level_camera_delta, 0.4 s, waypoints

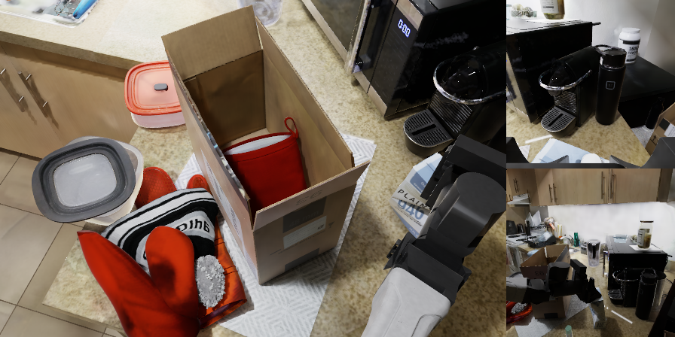R 323 588 345, 56 22 80, 82 -2 -57, 46. Camera 798, 0 84 54, 100 0 0

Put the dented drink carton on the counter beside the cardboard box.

R488426485505500497499
